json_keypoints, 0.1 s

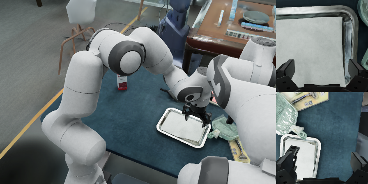R 332 -243 323, 1 1 -100, -100 -3 -1, 85. L 441 -126 79, -2 -6 -100, -18 -98 6, 80. Camera -332 -123 1012, 66 26 -71, 37 -93 0
{"right": {"points": [331.3, -244.2, 443.0, 384.7, -241.6, 323.4, 279.9, -244.9, 322.5]}, "left": {"points": [442.7, -119.8, 198.8, 431.8, -175.3, 81.9, 449.5, -77.5, 76.1]}}

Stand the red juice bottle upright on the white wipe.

{"left": {"points": [421.6, -55.9, 213.9, 405.0, -121.4, 101.7, 428.6, -20.0, 88.1]}}
